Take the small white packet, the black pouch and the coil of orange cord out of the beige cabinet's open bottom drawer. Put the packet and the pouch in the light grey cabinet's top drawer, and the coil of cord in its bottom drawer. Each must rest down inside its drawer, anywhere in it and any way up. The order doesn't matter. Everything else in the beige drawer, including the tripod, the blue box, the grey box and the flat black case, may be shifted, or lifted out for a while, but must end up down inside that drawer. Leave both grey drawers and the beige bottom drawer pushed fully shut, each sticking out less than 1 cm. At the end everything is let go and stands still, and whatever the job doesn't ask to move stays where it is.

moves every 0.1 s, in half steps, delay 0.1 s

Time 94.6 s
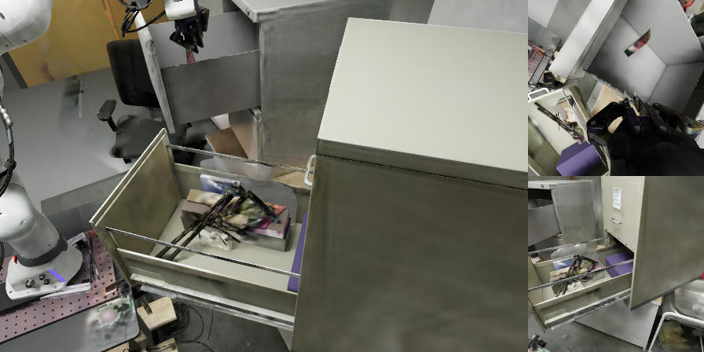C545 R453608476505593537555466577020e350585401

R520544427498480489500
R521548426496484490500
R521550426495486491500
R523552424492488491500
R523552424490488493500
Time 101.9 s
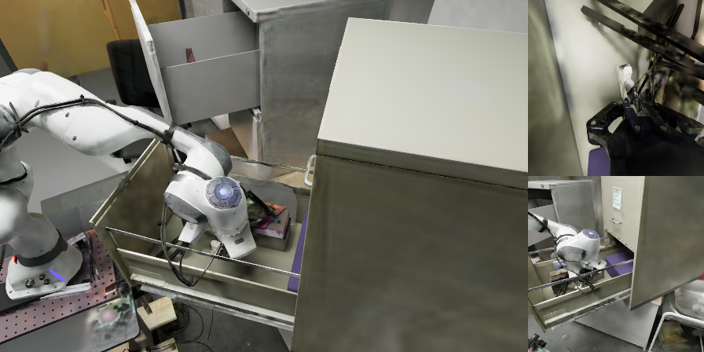C545 R478708381497597523533479592020e373595392

R568514440462500500500
R566514439462502500500
R565512440462502500500
R549512452469502502500
R537508463474502502500
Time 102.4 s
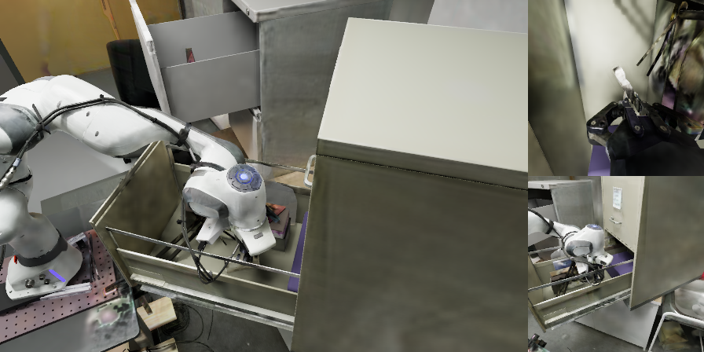C545 R490708373500600506532494595020e380600394

R528502471477502502500
R512494484483502502500
R500484494489504502500
R480474508499504501518
R462464518504504499518
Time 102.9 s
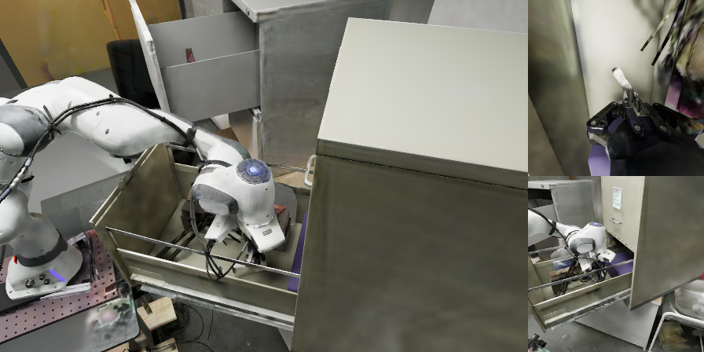C545 R493707371500600501531499595023e382602395

R461464517506504500514
R463468515506504500506
R467476514
R470484512
R473490512
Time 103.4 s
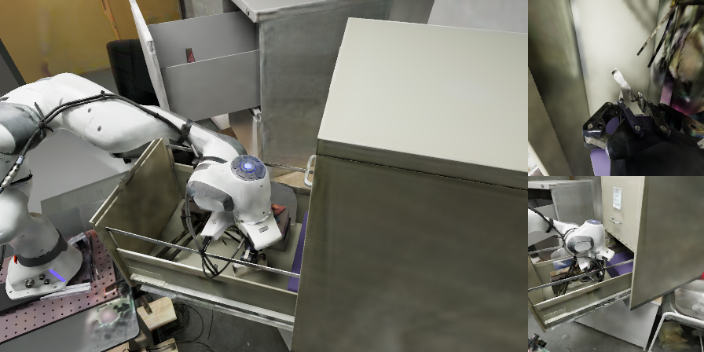C545 R492704372502600503532496595038e379600395

R475490512
R478490509
R484490506
R489492502
R494496500
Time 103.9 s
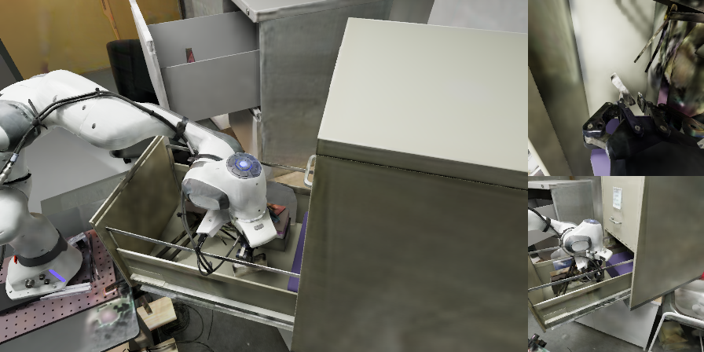C545 R489703374501600504533496594038e377598395

hold
R503502497
R503504497
R504502499
R504502499
R506502497
R504502496
R504502496
R504502496
R504502496
R504502496
R504502496
R504502496
R504502496
R503500497
hold
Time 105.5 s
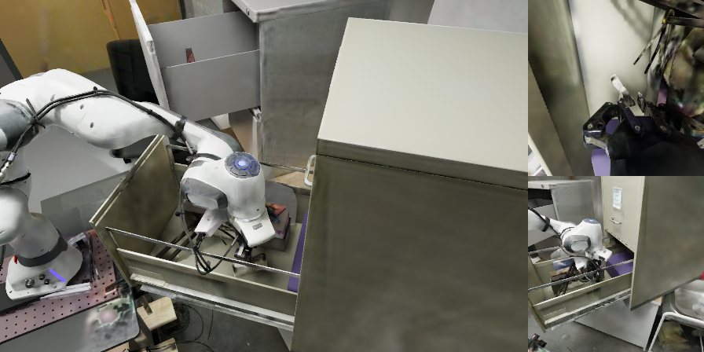C545 R488703373501600504533496594038e377598395

hold
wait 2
R500504497492492488500
R500510494484484477500
R497516497480476469506
R484518506480470467506
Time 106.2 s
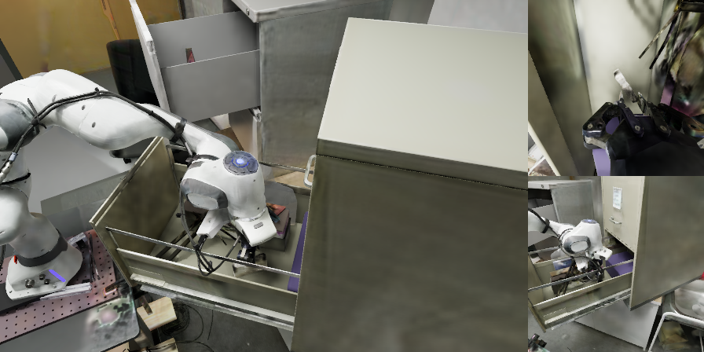C545 R492704371508600496529501596039e376597395

R474518510491462481500
R467520511502454496500
R471518507507454507500
R480516508511456509500
R484518509512462510500
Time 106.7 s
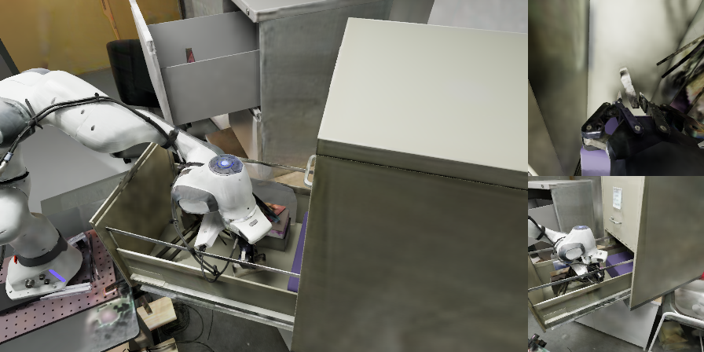C545 R489709370512599494505505600044e375596395

R491518511512466510500
R498518513509468510500
R502520511509468510500
R504520513509472510500
R505514512508480506460
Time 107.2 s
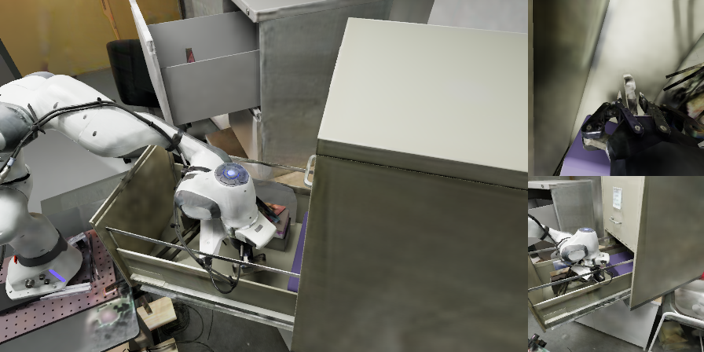C545 R487712370504600499487502599044e377597394

R507508510507488502460
R507504513507492499460
R504502513507494499469
R504500513509494498478
R502500511507494499485
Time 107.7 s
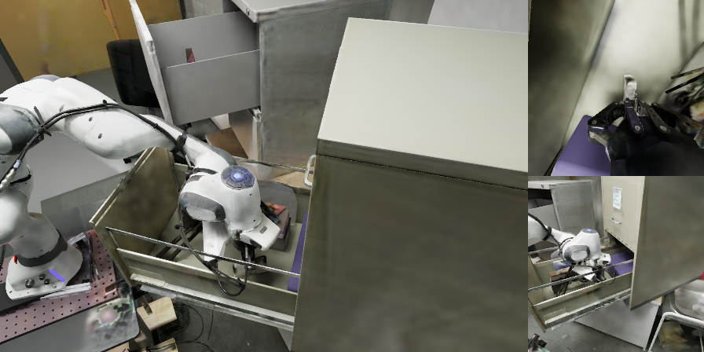C545 R487713371503600500483501598015e378599394

R501500510507496499485
R501502507504498499485
R500502506
R498502504
R498502504
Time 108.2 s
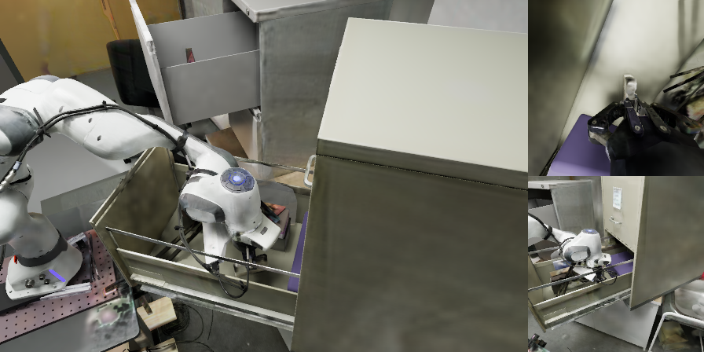C545 R488713371504600502481498598015e379599393

hold
hold
hold
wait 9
R503494500500518500490
R506488503497534500490
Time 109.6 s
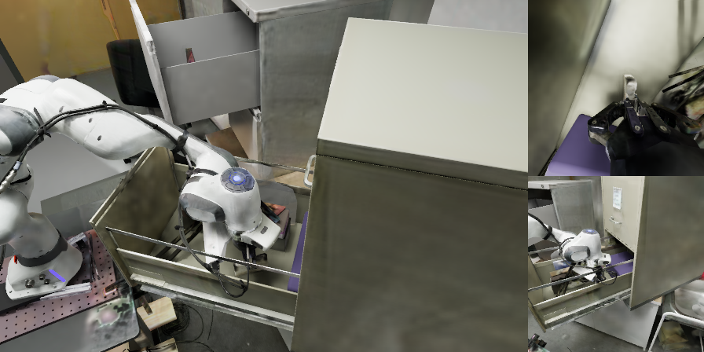C545 R488713372504600503482498598015e379599393

R510482505497548500490
R512476508497552500490
R515468508496554498490
R518460508496554498490
R518428508497546503490
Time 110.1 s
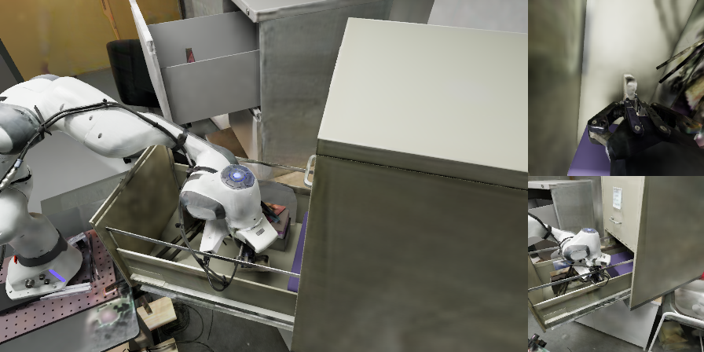C545 R489712373505600501514498599015e378598394

R518400508500536506490
R517366506501526507490
R514346506504522507490
R503338519503514503490
R493338531501506499490
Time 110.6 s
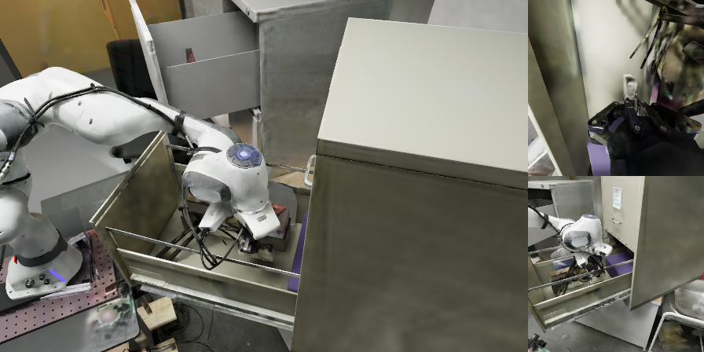C545 R492693375503600505531495595015e375596394

R480344552502498493490
R468348568500492489490
R459352579501488486490
R451354583501486483490
R444360587502488485490
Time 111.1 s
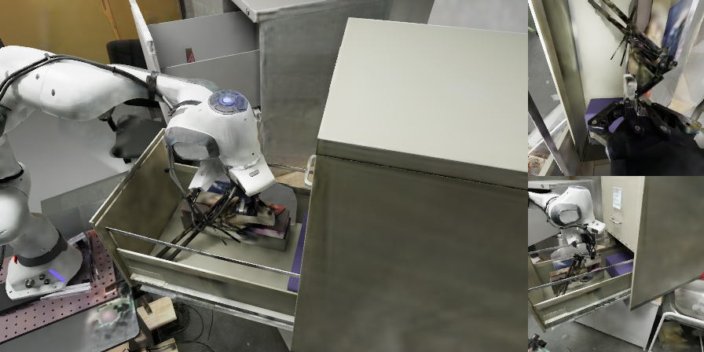C545 R491666388513599508524489596015e363590393

R438366587503490486490
R437372591506494489490
R435378592507496490490
R437384597510502493490
R438388598510504496490
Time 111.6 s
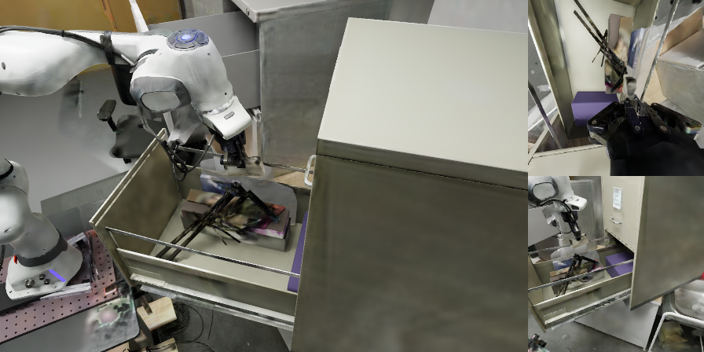C545 R483642407522596516518480596015e349585390

R436394602513508499490
R439398605515512502490
R440398609518514505490
R443398612521514505490
R446400612522516507490
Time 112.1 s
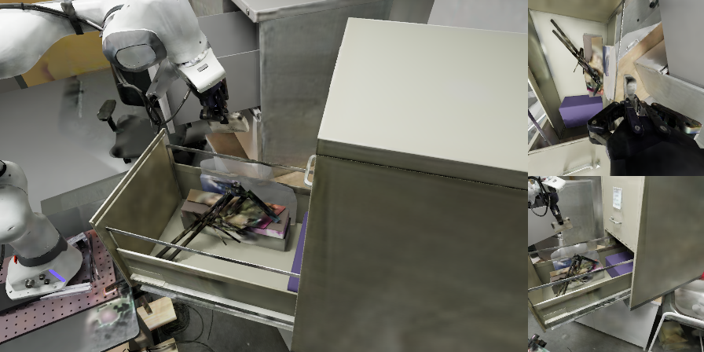C545 R473624428524594525522469593015e341583389

R449402610521516508490
R454414597518514508490
R460426586515514508490
R466436578514514509490
R466442575512516510490
